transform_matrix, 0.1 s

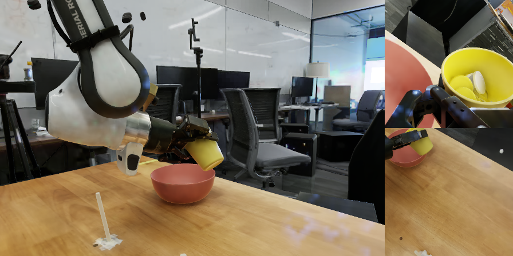R 676 95 146, 94 -15 -30, 11 -72 68, 73. Camera 253 -354 280, 64 76 -14, 76 -65 -2
matrix: 0.317 0.106 0.942 0.676 0.677 -0.721 -0.147 0.095 0.664 0.685 -0.300 0.146; gripper: 0.073

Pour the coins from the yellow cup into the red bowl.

matrix: 0.292 0.182 0.939 0.682 0.830 -0.536 -0.154 0.096 0.476 0.824 -0.307 0.145; gripper: 0.033
